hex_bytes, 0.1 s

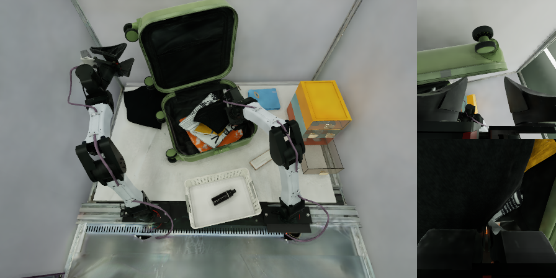R 104 891 597, -10 89 45, 95 -5 31, 0. L -336 526 691, 32 -19 93, 4 -98 -21, 78. Camera 956, -3 87 49, 100 3 0

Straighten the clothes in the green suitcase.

800800800800800800FFF80C7F28387DB8397D50FE
